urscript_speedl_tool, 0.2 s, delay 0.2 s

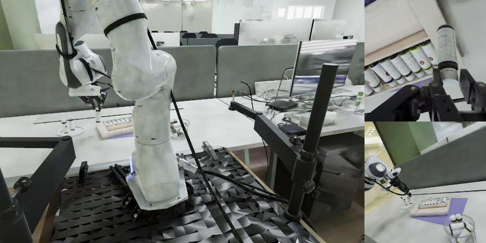R -435 377 1109, 0 93 36, -100 1 -2, 21. Camera 525, 0 38 93, 100 0 0

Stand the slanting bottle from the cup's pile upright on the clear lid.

speedl(in_tool([0.005, 0.100, 0.013, -0.04, -0.22, -0.09]), a=5)
rq_move(255)
